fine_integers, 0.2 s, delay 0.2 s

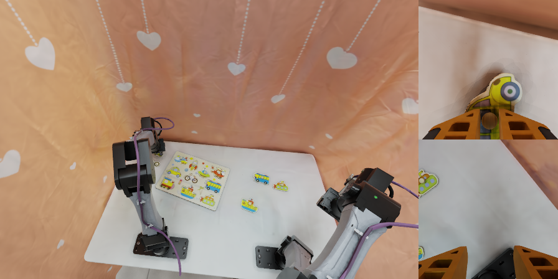R 128 -338 210, 27 -23 -93, -65 -76 0, 34. L 424 355 37, 41 9 -91, 24 -97 1, 11. Camera -109 62 811, 63 3 -78, 9 -100 3
12825,-33764,21050,27895,-10201,5181,3362,42379,35491,3661,-30064,-3642,-6628,1073

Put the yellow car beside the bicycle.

12823,-33762,21065,27892,-10202,5178,3380,42366,35505,2330,-30082,-3608,-6561,0
